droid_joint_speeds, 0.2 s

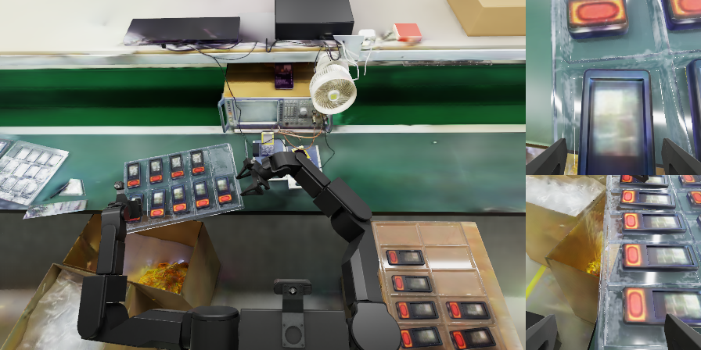R joints -82 1 65 -50 -89 58 54, 489 164 895, -23 85 -48, 97 26 0, 70. L joints 23 -72 -7 84 71 4 -63, 458 587 795, 65 9 -76, 15 -99 1, 62. Camera -123 48 1860, 56 3 -83, 2 -100 -3

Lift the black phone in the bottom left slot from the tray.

[0.00, 0.00, 0.00, 0.00, 0.00, 0.00, 0.00, 0.30, -0.01, 0.03, -0.01, 0.01, -0.02, 0.02, 0.02, 0.37]
